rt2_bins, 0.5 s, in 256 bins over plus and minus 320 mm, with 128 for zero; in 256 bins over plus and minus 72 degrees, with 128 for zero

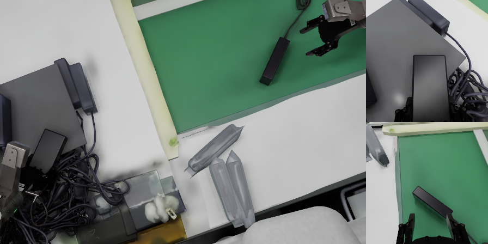R 480 -337 138, 10 67 -74, 99 -14 0, 56. L 410 418 92, 51 -43 -74, -64 -77 0, 60. Camera 141 131 1255, 21 -7 -97, -33 -94 0

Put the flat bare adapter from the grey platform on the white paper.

0 128 128 128 128 128 128 51 129 127 151 128 128 128 185
